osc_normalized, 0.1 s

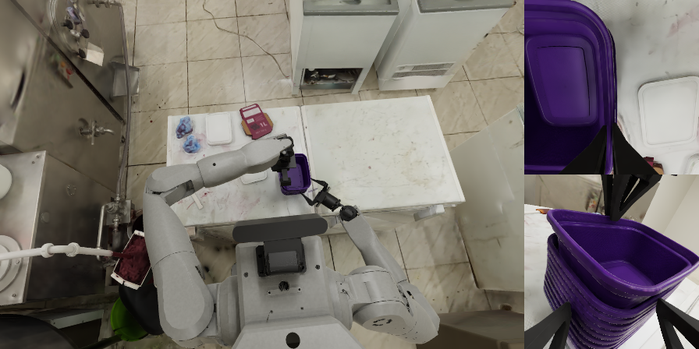R 430 -184 117, 67 73 -11, 72 -61 34, 73. L 501 -78 170, -1 1 -100, -1 100 1, 5. Camera 62 35 1331, 34 -2 -94, -9 -100 -1

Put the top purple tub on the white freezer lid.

[0.000, 0.000, 0.000, 0.000, 0.000, 0.000, -0.65, 0.000, -0.006, 0.068, 0.000, 0.000, 0.000, 1.00]
